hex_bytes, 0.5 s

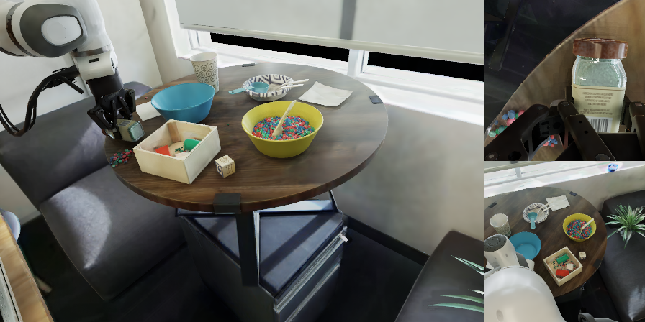R -350 356 654, -2 100 -1, 38 1 93, 42. Camera 379, -6 60 80, 99 10 0

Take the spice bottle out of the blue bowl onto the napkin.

7FE7FF7EB800800800FA0
